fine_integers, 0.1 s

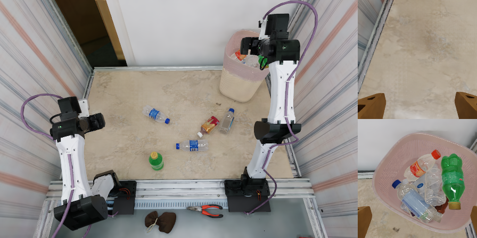R 480 -320 419, 80 -10 -60, -9 -99 6, 92. L 231 377 238, 54 17 -83, 30 -95 0, 63. Camera -166 0 962, 49 0 -87, -1 -100 -1
47965,-31970,41943,27283,-766,13630,9190,23053,37712,23751,-28866,-4413,-8866,6305

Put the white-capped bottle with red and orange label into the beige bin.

46748,-30882,39789,27293,-1983,12718,9280,23038,37708,23742,-28868,-4392,-8844,6416
